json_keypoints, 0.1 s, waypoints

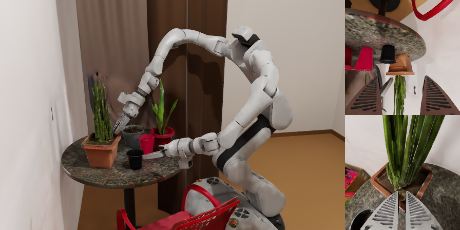R 736 -72 187, 62 8 -78, 13 -99 1, 17. L 616 220 171, 55 -75 -36, 80 59 0, 111. Camera 1030 1619 895, -33 -88 -34, -94 35 0
{"right": {"points": [661.4, -81.0, 280.7, 733.4, -53.5, 186.9, 738.2, -90.3, 187.1]}, "left": {"points": [549.4, 310.1, 214.5, 668.7, 259.1, 171.1, 563.0, 181.1, 171.2]}}

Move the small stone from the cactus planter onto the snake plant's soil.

{"right": {"points": [662.7, -77.5, 288.1, 735.7, -50.6, 195.2, 740.1, -84.2, 195.1]}, "left": {"points": [549.4, 310.5, 214.1, 669.2, 259.8, 170.9, 562.7, 181.1, 170.8]}}
